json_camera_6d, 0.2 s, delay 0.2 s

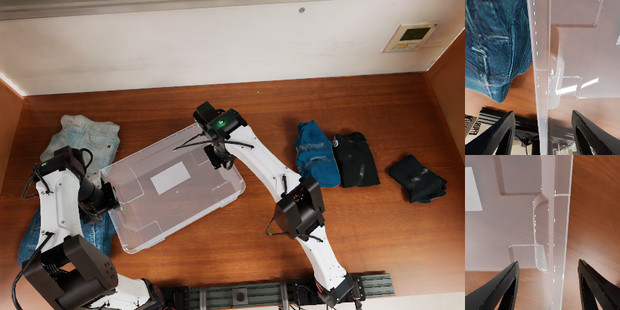R -24 9 888, -3 31 95, 87 -47 17, 56. L -348 165 816, 11 55 83, 87 -45 18, 56. Camera 955, -1 -38 -92
{"right": {"position": [-0.024, 0.009, 0.888], "rotation": [-0.496, -0.830, 0.254, 0.868, -0.466, 0.174], "gripper": 0.056}, "left": {"position": [-0.348, 0.165, 0.816], "rotation": [-0.473, -0.705, 0.528, 0.874, -0.451, 0.181], "gripper": 0.056}}

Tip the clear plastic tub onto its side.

{"right": {"position": [-0.022, 0.008, 0.896], "rotation": [-0.498, -0.821, 0.278, 0.867, -0.464, 0.181], "gripper": 0.016}, "left": {"position": [-0.344, 0.175, 0.827], "rotation": [-0.467, -0.679, 0.566, 0.874, -0.452, 0.178], "gripper": 0.016}}
